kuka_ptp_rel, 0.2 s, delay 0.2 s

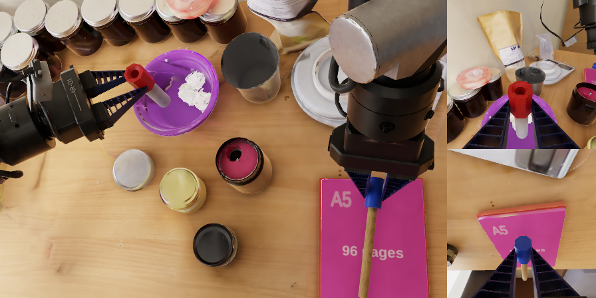R joints -62 -54 67 -83 -93 85 -44, 290 -214 71, -32 8 -94, -11 -99 -5, 22. L joints -40 64 -73 -79 25 -40 58, 437 135 146, 49 -85 -18, -87 -50 0, 30. Camera 163 -205 740, 26 30 -92, 9 -95 -28

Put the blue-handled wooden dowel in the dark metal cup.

R: PTP_REL {A1 -0.65, A2 -0.90, A3 -4.11, A4 -3.77, A5 -2.36, A6 -2.50, A7 -7.12}
R: GRIP(0.0)
L: GRIP(0.2)
